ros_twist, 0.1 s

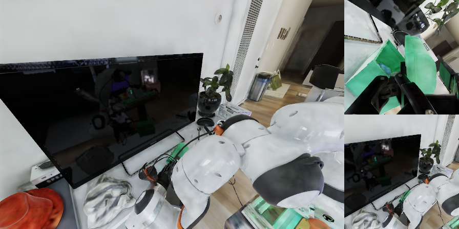R 417 350 102, 56 -83 1, -51 -34 79, 52. Camera 49 577 684, 74 -40 -54, -47 -88 2

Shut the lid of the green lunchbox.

twist: {linear: {x: -0.037, y: 0.063, z: 0.025}, angular: {x: 0.24, y: 0.12, z: -0.06}}
gripper: {position: 0.052}
